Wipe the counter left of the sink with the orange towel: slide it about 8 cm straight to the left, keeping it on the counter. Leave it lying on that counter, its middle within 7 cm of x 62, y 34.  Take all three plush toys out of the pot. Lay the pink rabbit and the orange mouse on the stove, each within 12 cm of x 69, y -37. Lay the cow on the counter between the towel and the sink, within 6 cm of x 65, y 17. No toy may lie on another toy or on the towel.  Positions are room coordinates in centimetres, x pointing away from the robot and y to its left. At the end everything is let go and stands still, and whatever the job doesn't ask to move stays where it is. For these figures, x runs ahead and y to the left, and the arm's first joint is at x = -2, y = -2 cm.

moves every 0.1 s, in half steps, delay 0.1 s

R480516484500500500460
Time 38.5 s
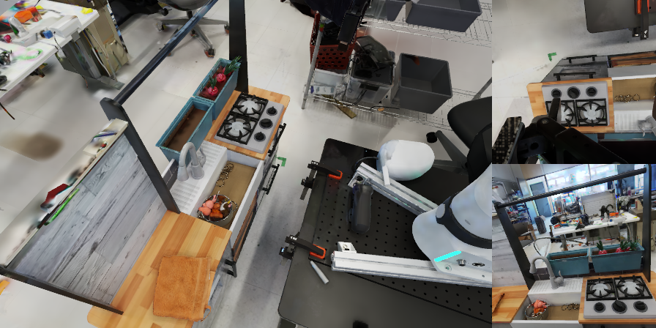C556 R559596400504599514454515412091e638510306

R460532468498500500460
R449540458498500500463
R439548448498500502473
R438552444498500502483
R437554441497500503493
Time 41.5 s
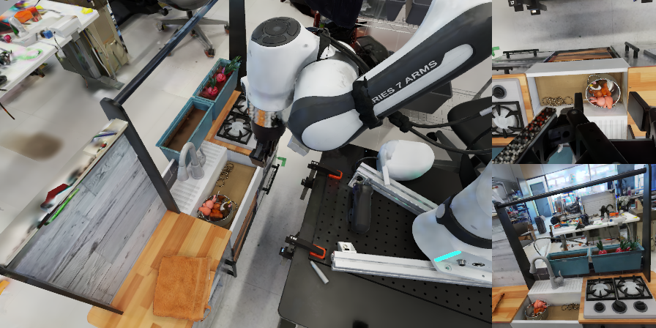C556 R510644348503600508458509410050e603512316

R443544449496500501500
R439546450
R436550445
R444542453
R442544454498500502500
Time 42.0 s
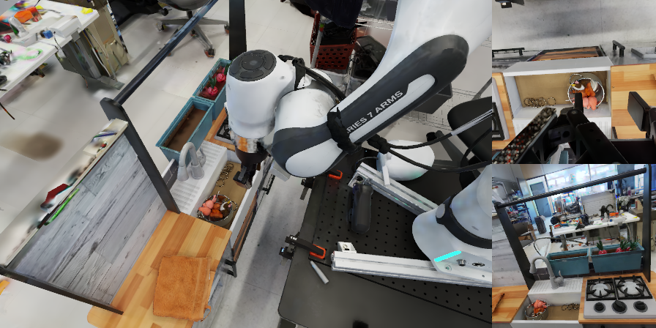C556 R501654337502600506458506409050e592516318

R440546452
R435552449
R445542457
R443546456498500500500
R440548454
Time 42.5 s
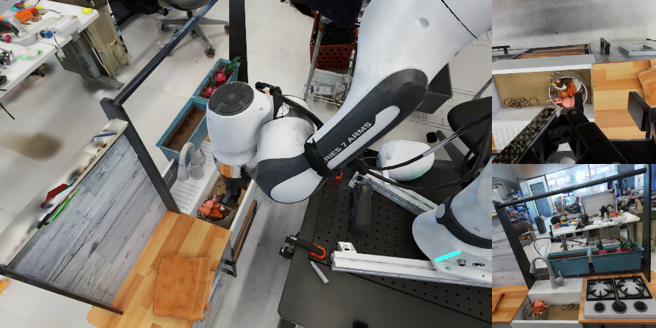C556 R493662327502600505458505409050e582521318

R435552447
R445544455
R442548454
R440550452500500502500
R435554447
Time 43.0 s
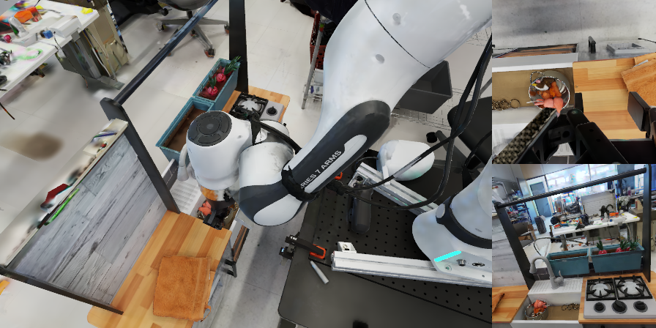C556 R484670318501600503458504409050e572528317

R443546458
R442548454500500500500
R438550453498500500500
R433554448
R443546458
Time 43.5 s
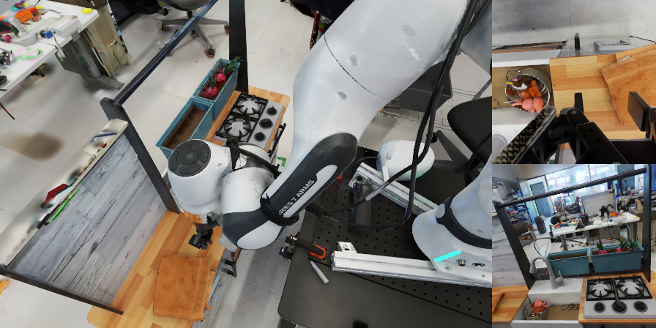C556 R475678309501600502459502409050e563536315

R445550455
R442554454500500500500
R439558448
R447550457
R449556456500500500500
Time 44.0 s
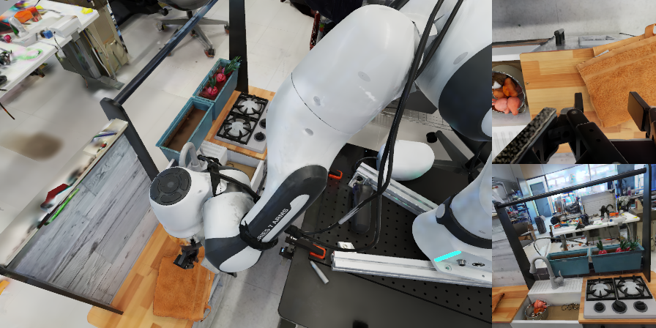C556 R467686301500600500459500409050e556545312

R447560459
R445566455500498500500
R453556464
R455562463
R457564465
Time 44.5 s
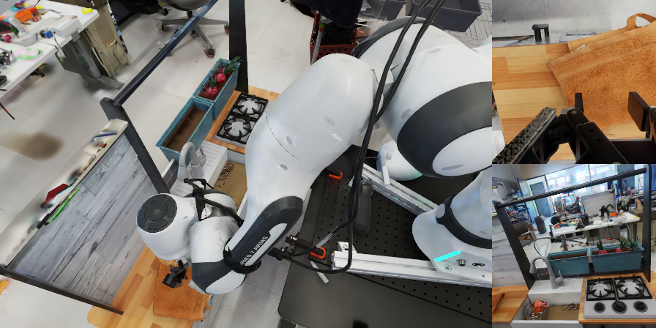C556 R459697292499600499461498408050e549557309

R457564467
R461560472
R469548480
R476540487
R481534490
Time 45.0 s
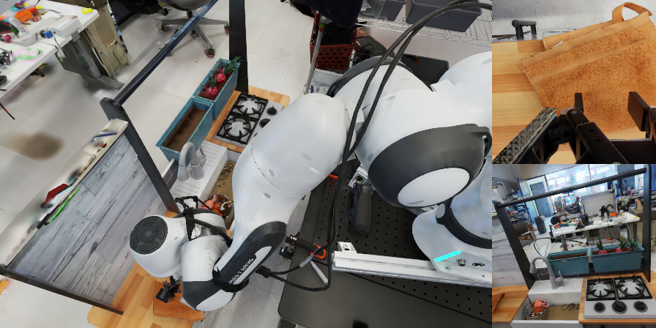C556 R454707287499600498461498408050e545568306

R486530493
R490526494505502497500
R493524495505502497500
R493522495
R493520495
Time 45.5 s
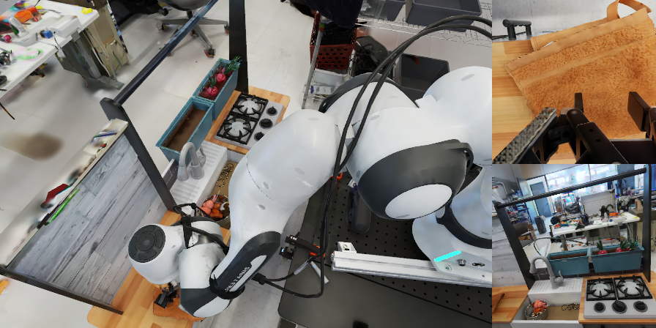C556 R453712284499600498460498408050e544573305

R493520497
R496514499
R497510503
R497506505
R497502507
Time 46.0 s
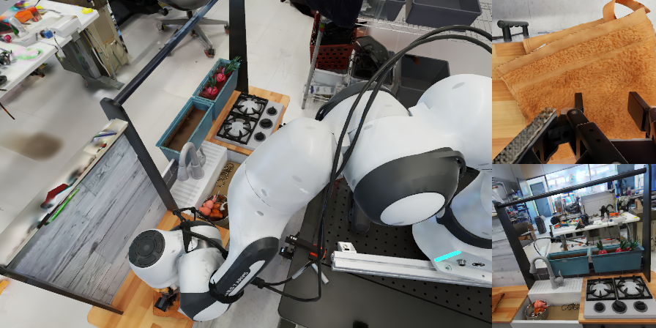C556 R453714283499600498460498408050e544576304

R497502507
R497502505
hold
hold
hold
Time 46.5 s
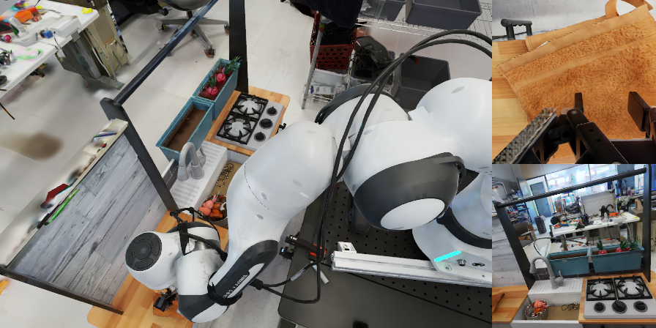C556 R452714284500600500460500408050e543577303

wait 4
R502504500
R502510500
R502514500
R500518500
R498520498
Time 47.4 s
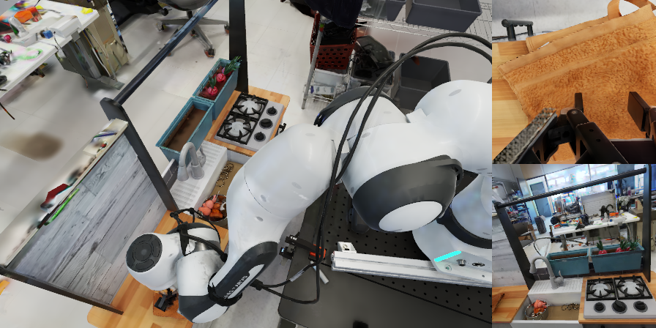C556 R453716284501600500460501408050e543578303

R496520499
R496520499
R496520499
R496518499
R494520499
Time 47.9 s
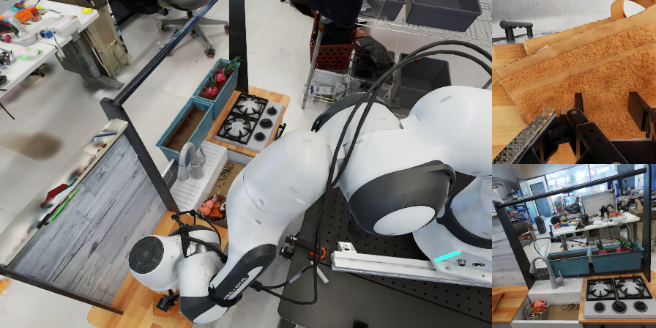C556 R453719284501600500460501408050e543581303

R493520497
R493520497
R493520497
R493520497
R493520497
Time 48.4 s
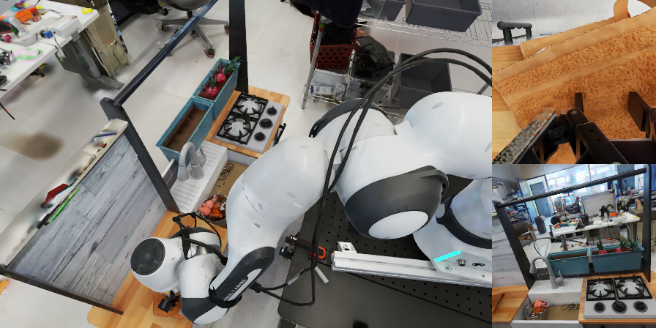C556 R453722284502600500460501409050e543584303

R493520497
R494522499
R496524499
R500500500500500500500
R500500500
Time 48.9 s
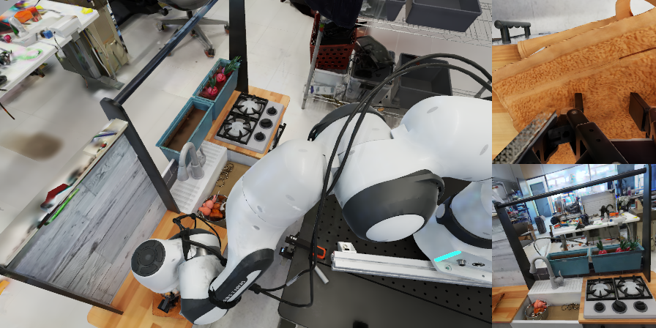C556 R453724284501600500459501409050e543585303

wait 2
R499504494
R495508487
R486510466
R477510446
R468510425
R461510412
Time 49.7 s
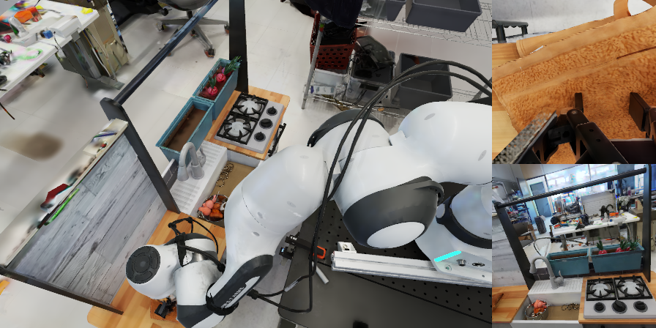C556 R451723279502600501460502408050e543588300

R468512431
R467512438
R469514446
R472512459
R477512462494504501500
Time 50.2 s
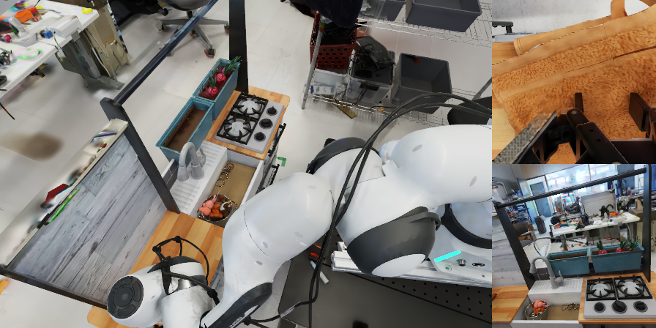C556 R446723268502600503461504408050e544597294

R482512467494504501500
R486512483494502501500
R489512496494502499500
R492510510494502499500
R493510516494502499500
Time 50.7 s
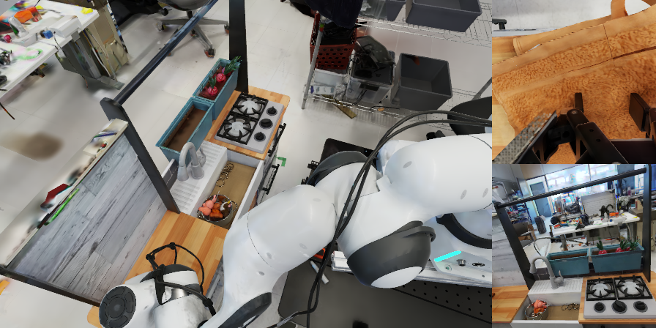C556 R443723265501600503460504408050e545602292

R496510519494502499500
R497510521494502499500
R497510523494500499500
R498510525494500499500
R498510525494498499500
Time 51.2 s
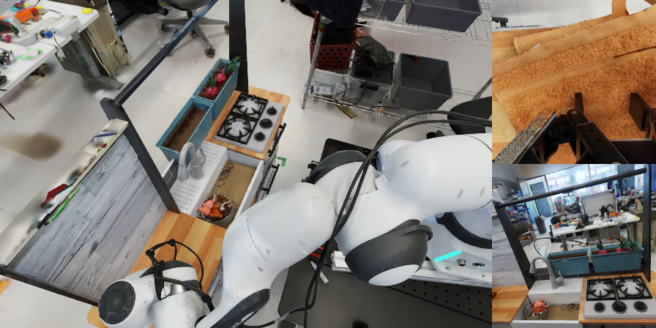C556 R443723268501600503459503409050e545603293

R500510518494498499500
R501510514494498499500
R502510508494498499500
R501510506494498499500
R501510506494498499500
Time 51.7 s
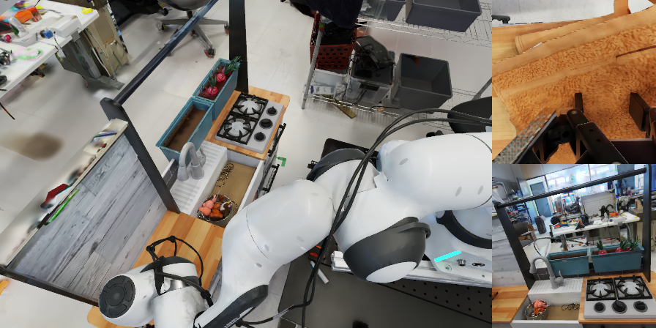C556 R442723270501600503459503409050e544603294

R501510506494498499500
R501510504
R502508502
R502508500
R502508500
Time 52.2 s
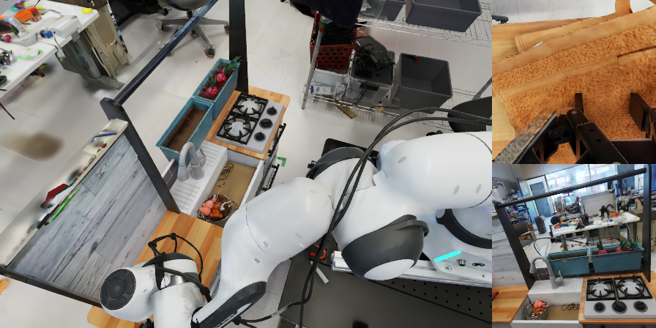C556 R442724271502600501460501409050e544603295

R502508500
R501508504
R498508509
R503468505
R509428502
R514394517500506500486
R522366532500510500486
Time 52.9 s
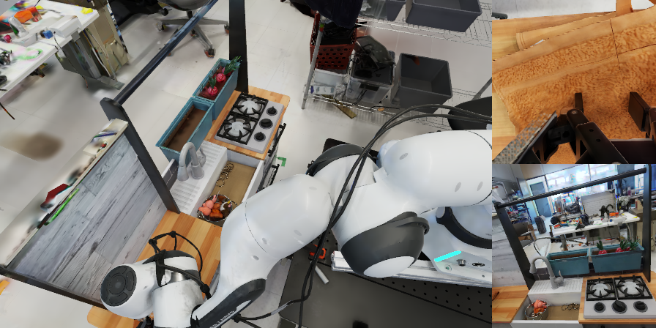C556 R441720272500600500460500409047e544598297

R530382559502526500490
R541410579502542502500
R545446561502536500500
R551470562502536502500
R553482562501540504500
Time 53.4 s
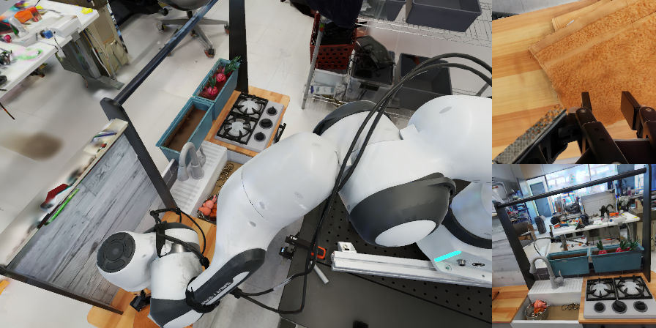C556 R441708284498600501446499416037e543581301

R547484553501536504500
R547480561501540504500
R546476567501542504500
R542474556501538504500
R543474560501540504500
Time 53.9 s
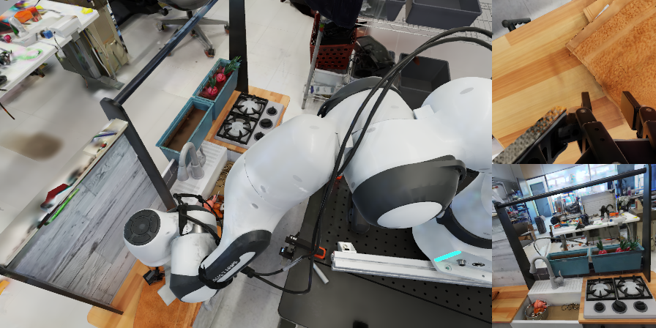C556 R447710298495600503429498430037e544575304

R543476562499542506500
R541476552499538504500
R542478556499540504500
R543478560499542506500
R536476551499538506500
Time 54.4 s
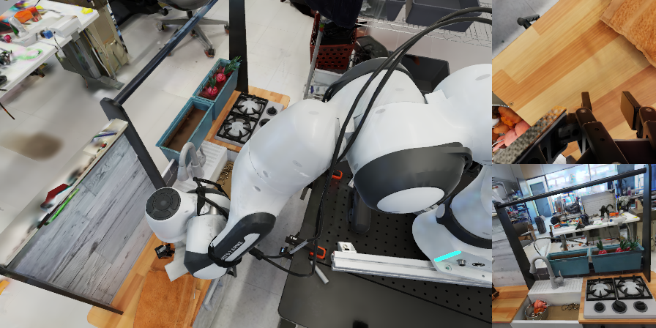C556 R452711312492600505414496448037e545570307

R539478555499540506500
R540478558499542506500
R535478547499538504500
R536478551499540504500
R535480555497542507500
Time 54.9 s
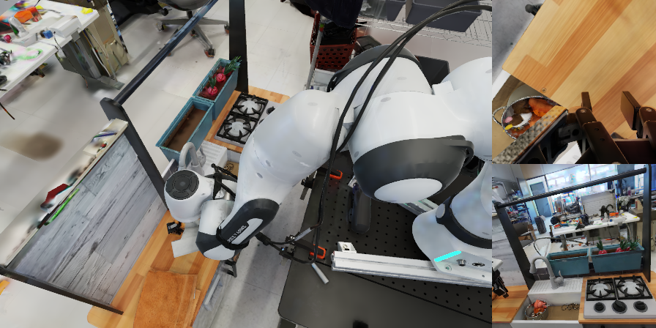C556 R458712328490599509404493472037e545568310

R531480546497538507500
R533482554497540507500
R534482558497542507500
R529482545497536507500
R526486549497540507500
